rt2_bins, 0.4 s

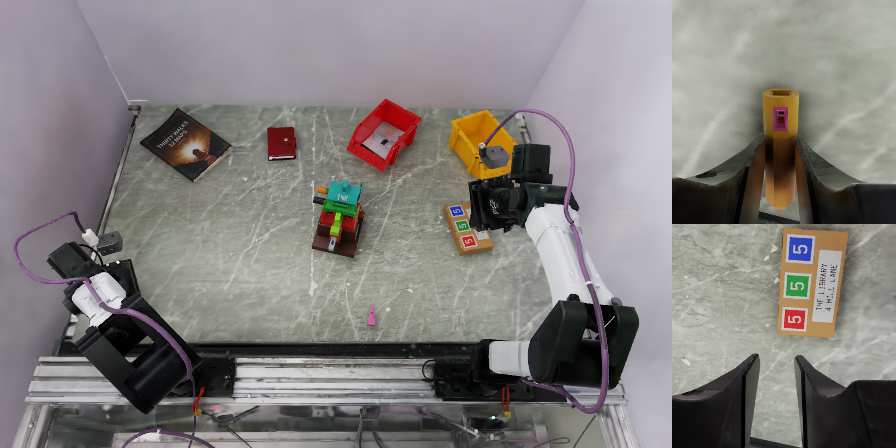R 304 -307 151, 54 16 -82, 27 -96 -1, 31. L 165 446 19, 47 15 -87, 32 -95 1, 24. Camera -200 28 953, 52 -3 -85, 0 -100 3

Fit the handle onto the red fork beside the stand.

0 128 128 128 128 128 128 168 127 122 150 127 129 126 255
